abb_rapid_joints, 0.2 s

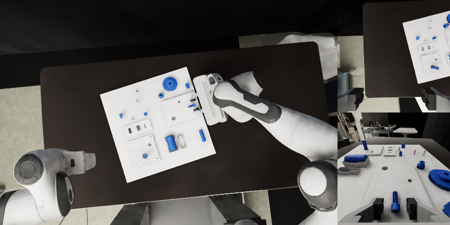R joints -40 56 45 -114 21 140 -80, 549 -100 36, -16 77 -62, 98 21 1, 32. L joints 5 -25 9 -151 6 128 57, 380 350 292, 2 1 -100, -3 -100 -2, 78. Camera 402 23 1285, 10 -1 -99, -10 -99 0
T_ROB_R: MoveAbsJ [-40.1,55.5,44.9,-113.7,20.8,139.7,-80.2], vmax, fine, tool0;
T_ROB_R: g_MoveTo 31.7;
T_ROB_L: MoveAbsJ [5.1,-24.5,9.5,-151.3,5.8,127.9,56.8], vmax, fine, tool0;
T_ROB_L: g_MoveTo 78.0;

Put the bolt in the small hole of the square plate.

T_ROB_R: MoveAbsJ [-40.0,55.8,45.0,-113.4,20.8,139.5,-80.4], vmax, fine, tool0;
T_ROB_R: g_MoveTo 32.3;
